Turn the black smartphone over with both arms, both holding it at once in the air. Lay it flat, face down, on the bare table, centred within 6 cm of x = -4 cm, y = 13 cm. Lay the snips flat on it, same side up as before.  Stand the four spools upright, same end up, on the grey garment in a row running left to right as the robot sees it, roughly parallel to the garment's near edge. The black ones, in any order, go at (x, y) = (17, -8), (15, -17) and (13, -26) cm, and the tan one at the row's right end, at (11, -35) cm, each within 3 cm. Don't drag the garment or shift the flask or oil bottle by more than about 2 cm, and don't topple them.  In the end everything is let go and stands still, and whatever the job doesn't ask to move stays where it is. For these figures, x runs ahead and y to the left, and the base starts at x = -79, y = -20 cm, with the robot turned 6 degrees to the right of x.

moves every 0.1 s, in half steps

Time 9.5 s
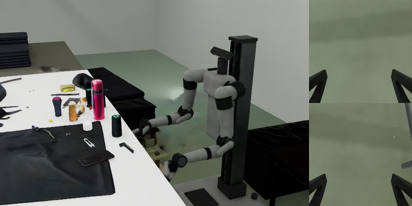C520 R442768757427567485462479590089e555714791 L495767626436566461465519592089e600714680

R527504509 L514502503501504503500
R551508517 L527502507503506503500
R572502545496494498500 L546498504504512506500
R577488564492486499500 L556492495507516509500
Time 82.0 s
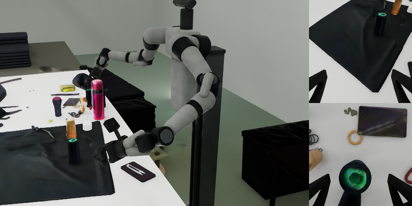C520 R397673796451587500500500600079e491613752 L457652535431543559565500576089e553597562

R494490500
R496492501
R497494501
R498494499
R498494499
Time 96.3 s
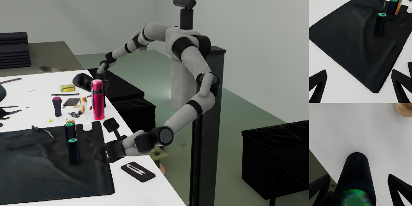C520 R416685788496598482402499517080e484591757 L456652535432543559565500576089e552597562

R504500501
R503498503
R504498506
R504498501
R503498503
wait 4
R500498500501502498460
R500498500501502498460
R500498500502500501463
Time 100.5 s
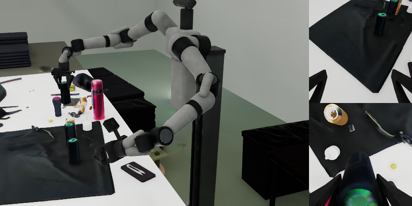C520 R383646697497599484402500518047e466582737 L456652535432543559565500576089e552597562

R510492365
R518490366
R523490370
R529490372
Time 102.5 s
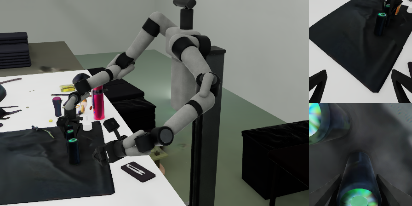C520 R404684629497599483402500518047e466606689 L456652535432543559565500576089e553597562

hold
R501500498498500499534
R501500498498500499534
R500500500500502500526
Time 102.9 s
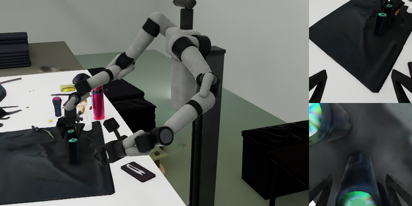C520 R404684629497598483402500518076e466606689 L456652535432543559565500576089e553597562

R498498499500502500506
R500496500
hold
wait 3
R500476500
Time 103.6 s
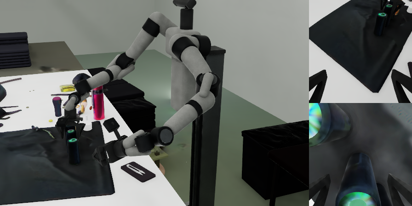C520 R404684629497598483402500518079e466606689 L456652535432543559565500576089e553597562

R496452501
R493422502
R494404504
R496408505
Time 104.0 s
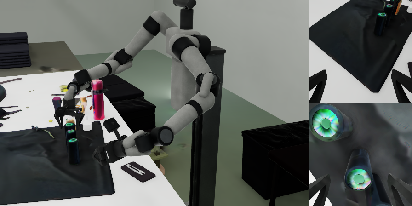C520 R404669628497598482402500518079e463601693 L456652535432543559565500576089e553597562

R495420507
R497456508
R499484504
R502502505
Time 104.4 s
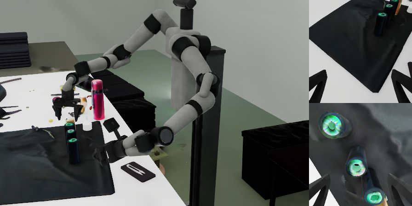C520 R403661628495598482402499518079e462597695 L456652535432543559565500576089e553597562

R505502504
R505502504
R505502504
hold
hold
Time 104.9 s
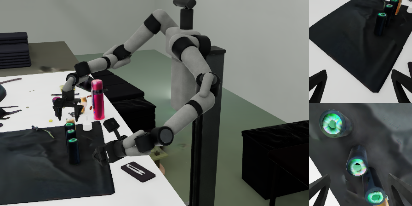C520 R403661629496598483402499518079e462597695 L456652535432543559565500576089e553597562

hold
hold
hold
hold
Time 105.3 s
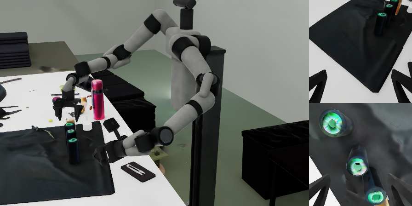C520 R403661629496598483402500519079e462597695 L456652535432543559565500576089e553597562

hold
hold
hold
hold
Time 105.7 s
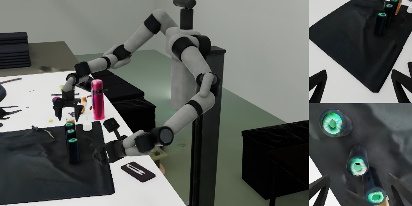C520 R403661629496598483402500519079e462597695 L456652535432543559565500576089e553597562

hold
hold
hold
hold
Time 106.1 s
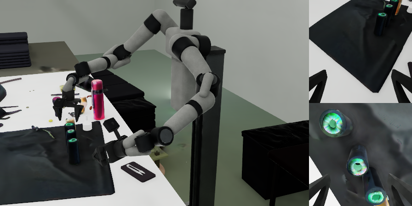C520 R403661629496598483402500519079e462597695 L456652535432543559565500576089e553597562

done
